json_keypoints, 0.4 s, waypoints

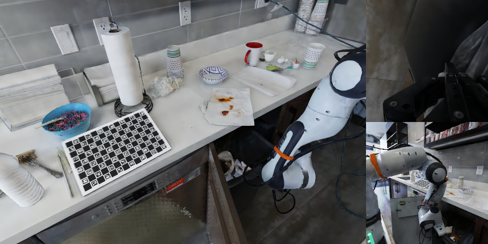R 496 -87 -349, 32 1 -95, 89 33 31, 0. Camera 167 508 525, 66 -37 -65, -52 -85 -5
{"arm": {"points": [457.3, -88.2, -235.8, 487.4, -90.6, -352.4, 505.2, -84.0, -346.2]}}

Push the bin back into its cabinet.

{"arm": {"points": [465.6, -87.9, -239.2, 497.0, -90.4, -355.4, 514.7, -83.7, -349.0]}}
